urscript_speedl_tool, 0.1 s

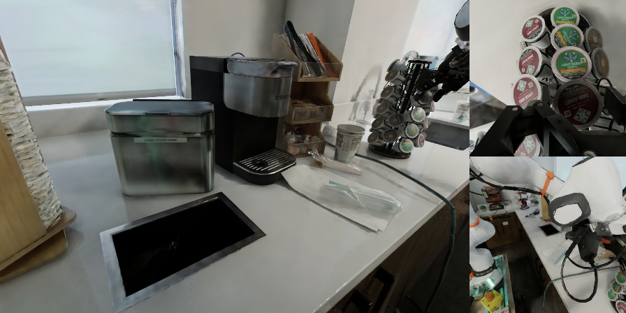R 626 122 746, -1 88 47, -100 0 -2, 61. Camera 351, 2 43 90, 100 -4 0

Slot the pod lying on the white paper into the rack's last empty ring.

speedl(in_tool([0.000, 0.000, 0.000, 0.00, 0.00, 0.00]), a=5)
rq_move(80)
